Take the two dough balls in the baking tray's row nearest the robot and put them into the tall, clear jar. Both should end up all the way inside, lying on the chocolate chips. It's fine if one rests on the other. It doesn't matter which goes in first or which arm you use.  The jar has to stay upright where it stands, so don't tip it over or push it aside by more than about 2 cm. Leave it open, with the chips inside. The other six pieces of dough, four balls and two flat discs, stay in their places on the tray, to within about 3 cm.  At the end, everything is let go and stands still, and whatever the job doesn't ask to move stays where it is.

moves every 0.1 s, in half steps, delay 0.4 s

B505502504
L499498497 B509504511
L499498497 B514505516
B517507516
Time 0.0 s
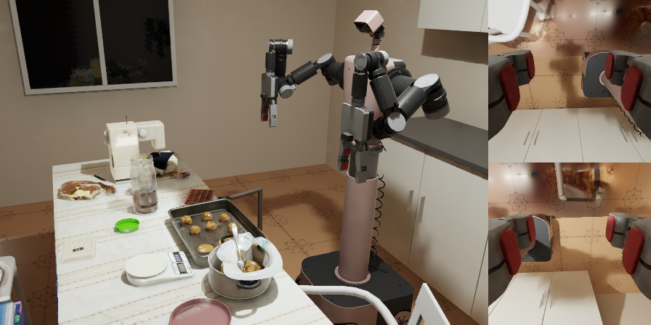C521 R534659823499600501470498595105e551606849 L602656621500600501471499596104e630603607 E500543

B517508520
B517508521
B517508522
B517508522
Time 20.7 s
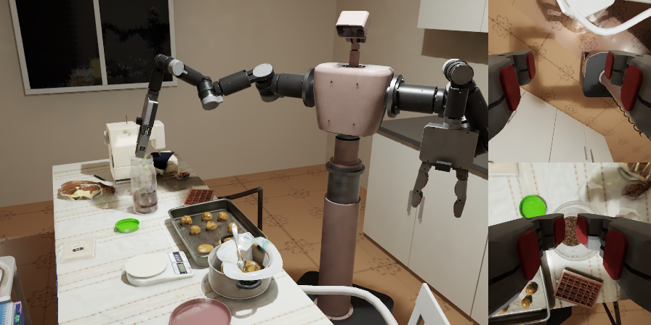C521 R387661689472596493474499597023e457591727 L652656550500600501417499556106e683603557 E500543

hold
hold
hold
hold
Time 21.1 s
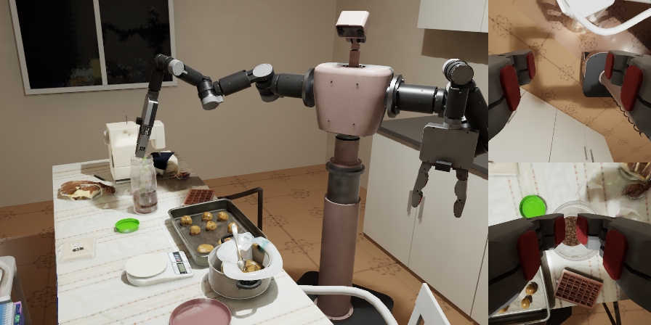C521 R387661689472596493474499597021e457591727 L652656550500600501417499556106e683603557 E500543

hold
hold
hold
hold
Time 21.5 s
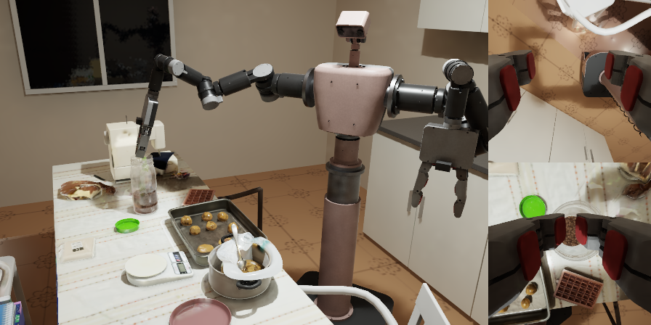C521 R387661689473596493474499597020e457591727 L652656550500600501417499556106e683603557 E500543

hold
hold
hold
hold
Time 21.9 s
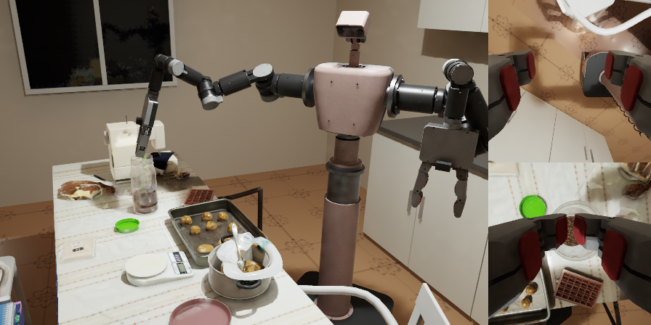C521 R387661689473596493474499597019e457591727 L653656550500600501417499556106e683603557 E500543

hold
hold
hold
hold
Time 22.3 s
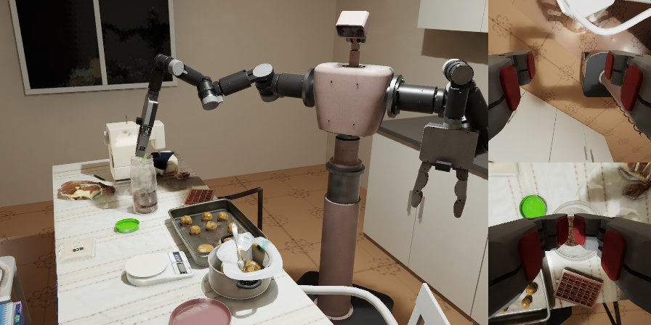C521 R387661689473596493474499597020e457591727 L653656550500600501417499556106e683603557 E500543

hold
hold
hold
hold
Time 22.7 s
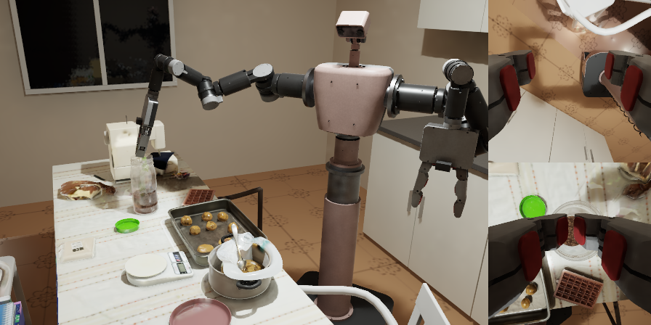C521 R387661689473596493474499597021e457591727 L653656550500600501417499556106e683603557 E500543

hold
hold
hold
R500500500500500500505
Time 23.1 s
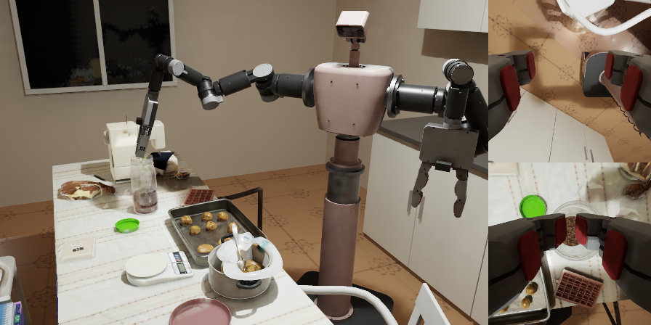C521 R387661689473596493474499597022e457591727 L653656550500600501417499556106e683603557 E500543

hold
hold
hold
hold
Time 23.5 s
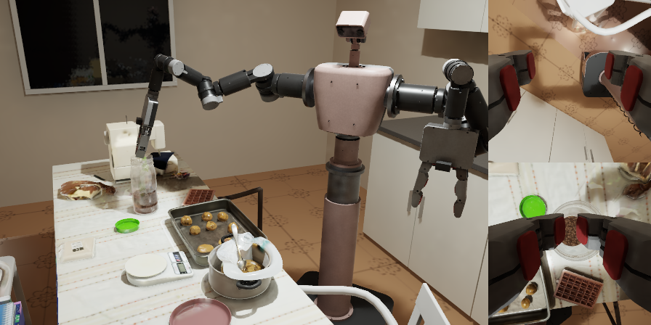C521 R387661689473596493474499597023e457591727 L653656550500600501417499556106e683603557 E500543

hold
hold
R499500498500500500505
hold
